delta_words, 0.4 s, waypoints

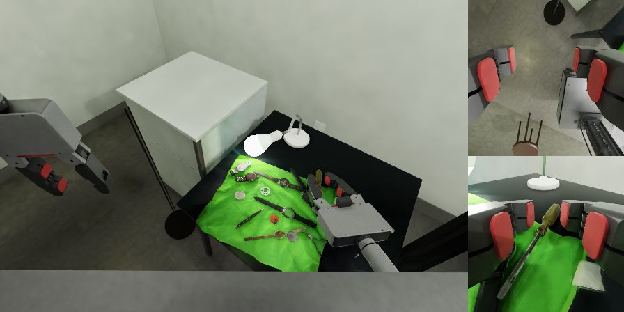R 333 735 495, -11 32 94, 99 0 11, 56. L -429 534 337, 1 100 4, 100 -1 0, 106. Base. Camera 760, 0 77 64, 100 1 0

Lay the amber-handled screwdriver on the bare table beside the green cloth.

R right 2 down 3 away 1 close 7 B500500500
